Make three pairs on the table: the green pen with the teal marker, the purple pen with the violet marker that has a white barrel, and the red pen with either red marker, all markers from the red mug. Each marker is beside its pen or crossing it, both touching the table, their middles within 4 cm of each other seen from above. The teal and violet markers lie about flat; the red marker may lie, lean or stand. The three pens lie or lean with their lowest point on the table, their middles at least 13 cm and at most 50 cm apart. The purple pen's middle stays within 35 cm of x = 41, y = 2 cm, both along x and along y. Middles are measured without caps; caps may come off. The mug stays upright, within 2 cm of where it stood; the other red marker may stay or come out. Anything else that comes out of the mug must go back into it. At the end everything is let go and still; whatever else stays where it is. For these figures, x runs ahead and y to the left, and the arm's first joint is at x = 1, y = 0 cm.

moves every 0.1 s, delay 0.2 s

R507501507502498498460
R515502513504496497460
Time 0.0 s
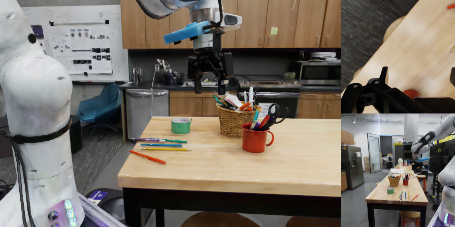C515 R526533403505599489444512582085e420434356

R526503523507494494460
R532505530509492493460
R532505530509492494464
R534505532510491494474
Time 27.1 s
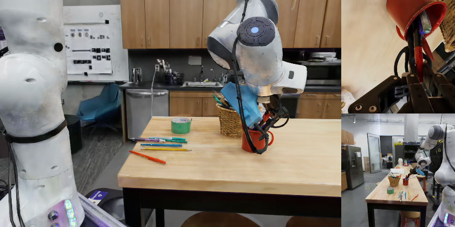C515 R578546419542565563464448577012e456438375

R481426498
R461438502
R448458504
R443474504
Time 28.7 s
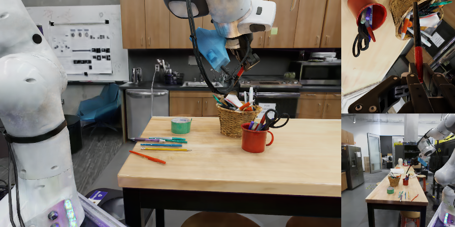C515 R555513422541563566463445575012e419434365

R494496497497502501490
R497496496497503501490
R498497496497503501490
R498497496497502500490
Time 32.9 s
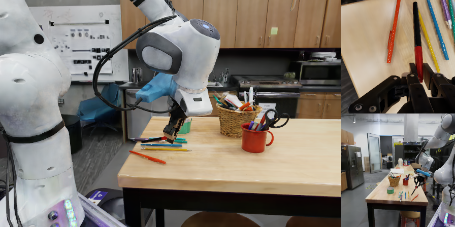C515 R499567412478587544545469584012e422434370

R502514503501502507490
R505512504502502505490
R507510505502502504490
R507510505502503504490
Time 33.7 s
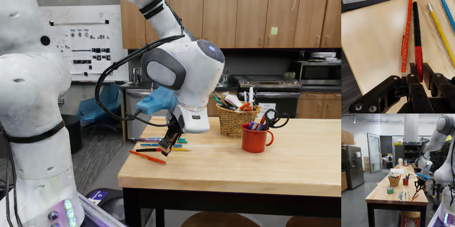C515 R495576410470585542550476584012e433433372

R508502507503502501514
R508501507504502501514
R508500507504502501514
R507499507504502501513
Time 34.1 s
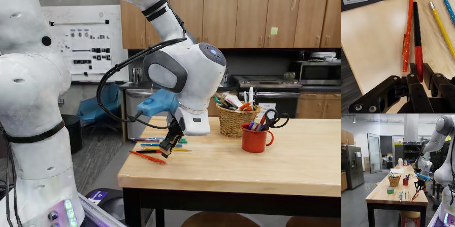C515 R496577410469585542550477584013e435434372

R508499507504502501500
R506499506503501501500
R504500504
R501500503
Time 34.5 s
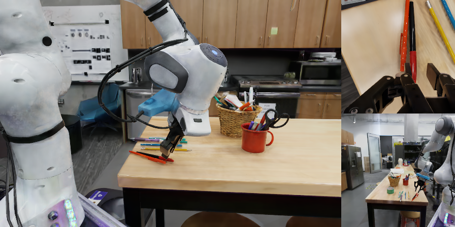C515 R497577411470585543552476582026e436434373

R499499502
R498498501
R498498500
R498498500
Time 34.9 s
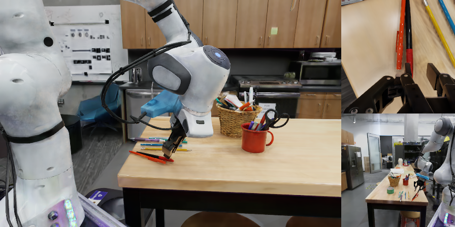C515 R498577412469584545552475582026e438434373

R499498500
hold
hold
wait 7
R498500499
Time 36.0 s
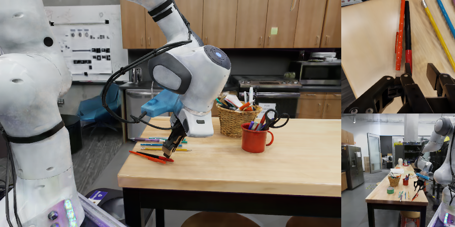C515 R498577412469584545551475582026e438434373

R498501499
R498501499
R498501499
R500487497499501500500
R501473496499502499500
R517458497498506498500
R532448497496510497500
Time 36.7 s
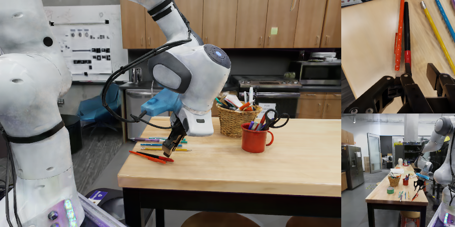C515 R498575412469583545551474582026e436434373

R543454500495512496500
R548465502495512497500
R549477504495511498500
R537489502496508500500
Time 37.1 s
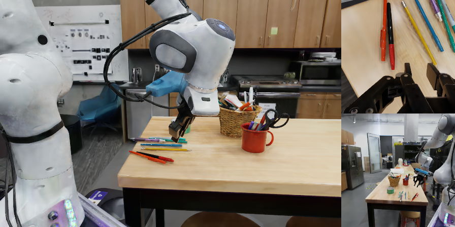C515 R506563413477586546557474578026e428433372

R540494503496508500500
R545496504496509500500
R553496505495510499500
R544499504495508499500
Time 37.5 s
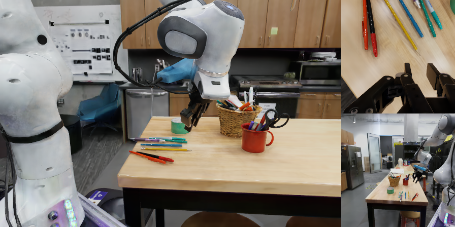C515 R516556414483587546563474573026e427433372

R546500504495508499500
R549499505495509499500
R555497506495510498500
R545499505495508499500
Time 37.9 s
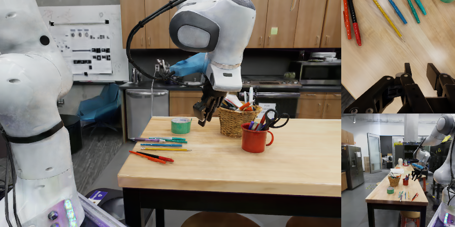C515 R526553416488588545568474568026e432433372

R547500506495508499500
R550500506495509499500
R556498507495510498500
R546500505496508499500
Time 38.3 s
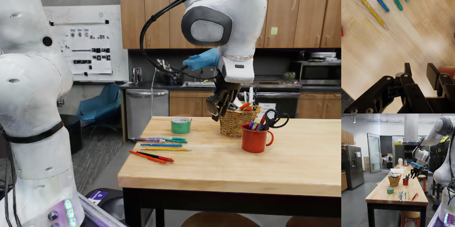C515 R537550417494590543573475563026e437434373

R545501505496508499500
R543502505496508499500
R542502505496507499500
R539503505496507499500
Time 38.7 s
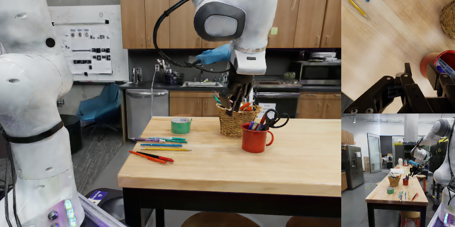C515 R548546419499591541577475558026e443435373

R535504504497506499500
R531506504497505499500
R527507503497504499500
R525507503497504499500
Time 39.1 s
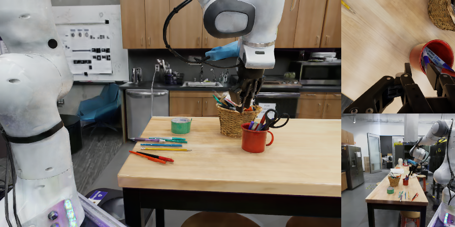C515 R555544420502592539580475554026e447435374

R523507503498504499500
R523507503498504500500
R522508503498503500500
R521508502498503500500
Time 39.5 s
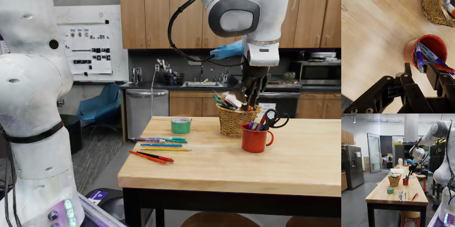C515 R560543420505592539582474552026e449436374

R517509502498502500500
R515510501
R513510501
R512510501
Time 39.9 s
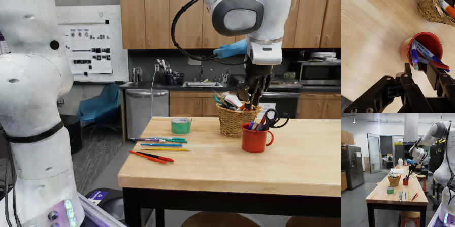C515 R562543421505592538582474551026e450436374

R512510501
R511510501
R510509501
R508507502
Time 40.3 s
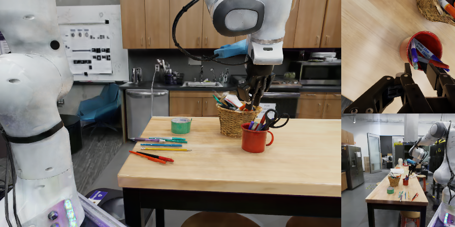C515 R563543420505593538582475551026e451436374

R505504501
R502501501
hold
R498497500
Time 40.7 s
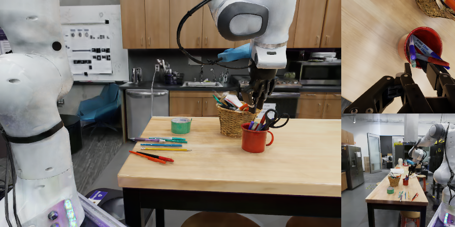C515 R565546421505593537583476550026e454437375

R497498500
R497498499
R497498499
R497498498
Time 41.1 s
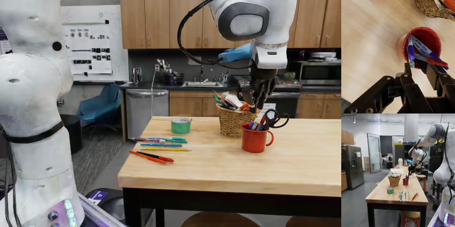C515 R565545421505593537583475550026e455438375

R497498498
R497498498
R497499498
R497500498
R497501498
R497501499
R497501500
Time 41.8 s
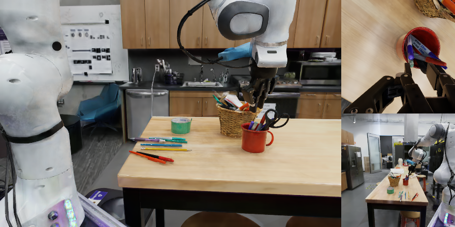C515 R565545421506593537583475550026e454437375

hold
hold
hold
hold
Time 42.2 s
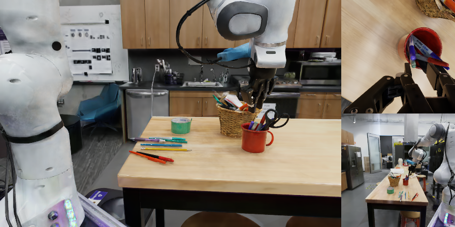C515 R565545421505593537583475550026e454437375

hold
R500510505502502500500
R499520510503504500500
R500527514504505500500
R501530517505505500500
R504528517505504500500
R506524515504503500500
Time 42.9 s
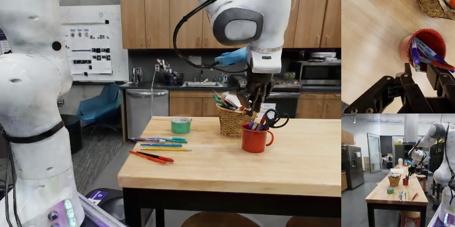C515 R563549422506593537584475548026e454438375

R507520513503502500500
R507517512503501500500
R507513511503501499500
R507512511503500499500
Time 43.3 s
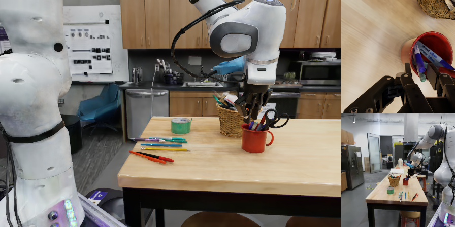C515 R563555424507592538585475546026e457439376

R507511511503500499500
R506512511
R507513511
R507512510
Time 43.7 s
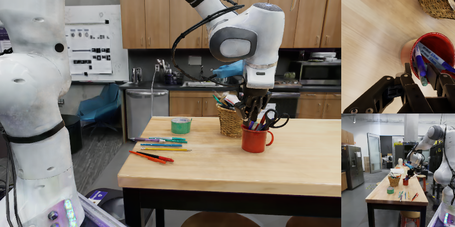C515 R563558426507592538586475545026e459439377

R507509509
R507507508503500499500
R507505508503500499500
R506504508503500499500
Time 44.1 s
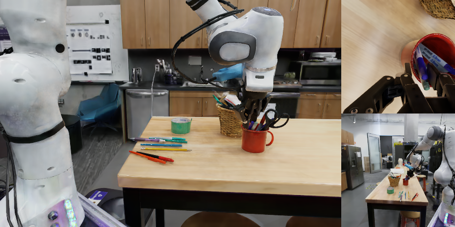C515 R563560426507592538586475545026e460440377

R506504507503499499500
R506504506
R506503504
R505501502
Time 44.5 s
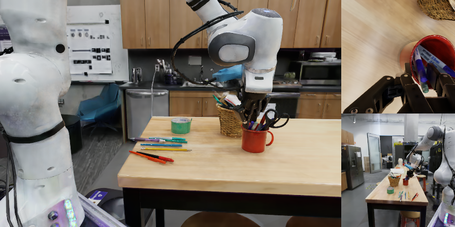C515 R563560428508592539586474544026e461440377

R504499501
R502499500
R501498499
R500499498
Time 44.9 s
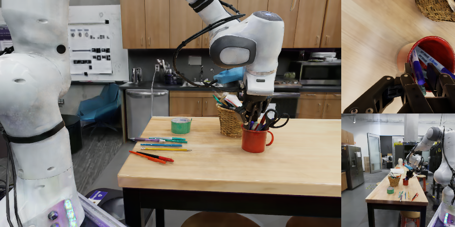C515 R565561429508591540585473545026e462441378

R499499498
R498500499
R498500500
R498500500
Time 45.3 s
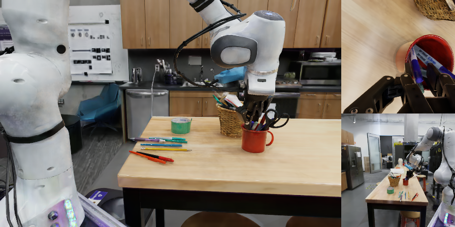C515 R565561428508591540585473545026e462441378

R498500500
R498500499
R498500499
R498500499500500501474
R498500499500500501474
R498500499500500501476
R499500499500500501487
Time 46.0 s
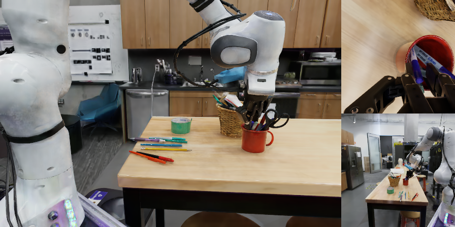C515 R565561428508591540585473545019e462441378

R499499500500500500491
R499499500500500500491
R499499500500500500491
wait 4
R500490495
R500481490
R500467484
R501457479
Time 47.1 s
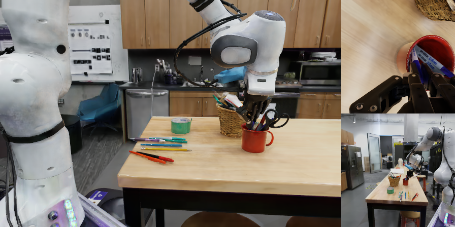C515 R565560428507591541585473545009e461440377

R501447476
R501442475
R500437480
R500433485497501500491
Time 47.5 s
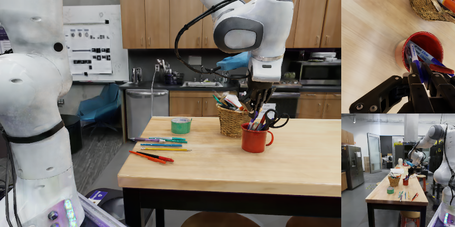C515 R565547423507590543585472545009e455438375

R500439491497502500491
R501446494497502500491
R501467495497502500491
R502485494496503501491
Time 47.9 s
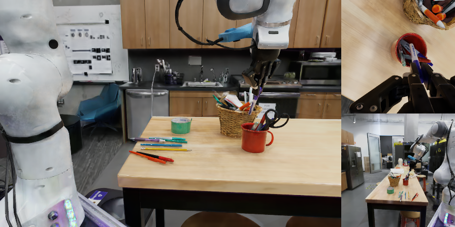C515 R565527420507590543584471545009e447435373

R503498494496503501491
R504503494496503501491
R505503495497502501491
R505503495497502501491
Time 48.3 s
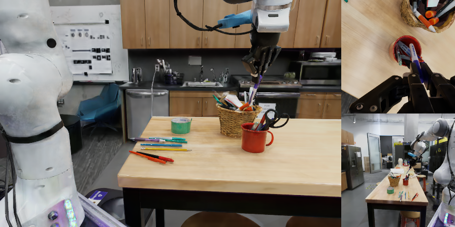C515 R564523420507590543584472545009e444435373

R505502496
R505501498
R504501500
R503500501
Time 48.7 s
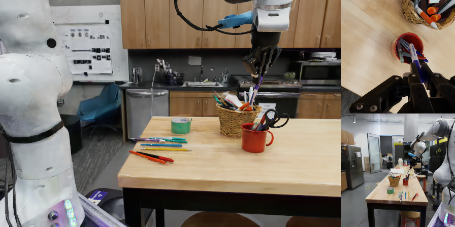C515 R564523419507591541585473545009e444435373

R502500501
hold
hold
hold
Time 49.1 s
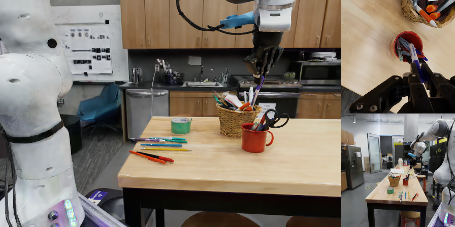C515 R565524419507591540586474544009e446435373

hold
R494505498502499502491
R490511496504498504491
R483522493508495509491
R477531491513493512491
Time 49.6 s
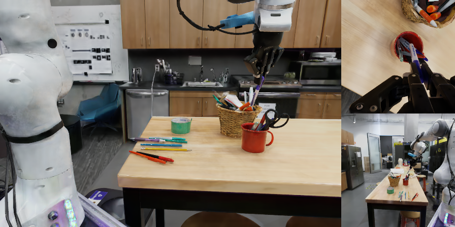C515 R565524418506591540586475544009e446435373

R473537489516492514491
R472540488518492515491
R478531492515493511491
R478529493515493511491
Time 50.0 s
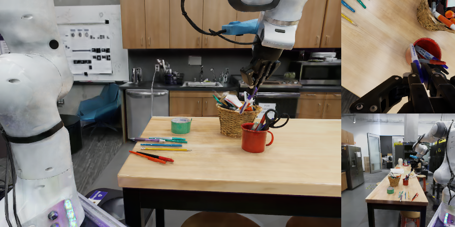C515 R558532415491587548586483547009e450436372

R476529495516493512491
R481523497514494509491
R481526495515495510491
R480528494516494511491
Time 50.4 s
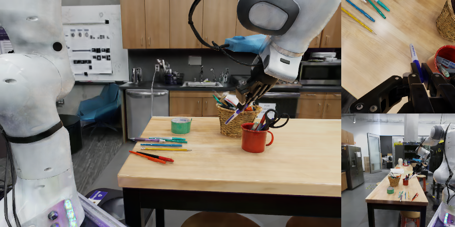C515 R550542411475579556585490552009e458438371

R484523496515495509491
R485526494516495510491
R484528494517495512491
R488522496515496510491
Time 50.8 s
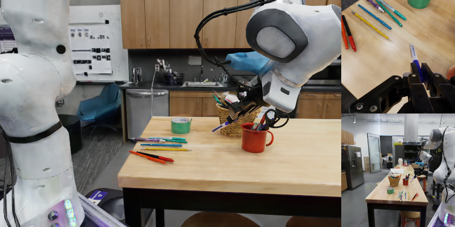C515 R542550408462568562583496556009e466442369

R488526495516496511491
R486529495517496511491
R489524497515496509491
R493528498514497508491
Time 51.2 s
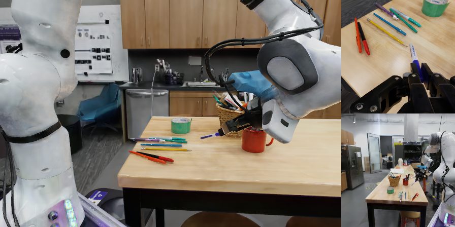C515 R534559404448553567579501561009e477448367

R496528499513498507491
R498526500512498506491
R500522501510499504491
R502519502509499502491
